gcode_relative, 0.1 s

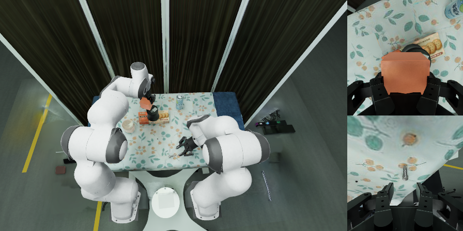R 254 -96 72, -21 68 -70, -95 -30 0, 40. L 550 116 234, 1 -2 -100, -36 -93 1, 59. Camera -106 -23 1238, 47 -3 -88, -3 -100 2

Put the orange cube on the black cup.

T1 G91 G1 X0.0 Y0.0 Z0.0 A0.0 B0.0 C0.0 S40.3
T2 G91 G1 X-1.5 Y-5.6 Z-2.5 A0.0 B0.0 C0.0 S18.8
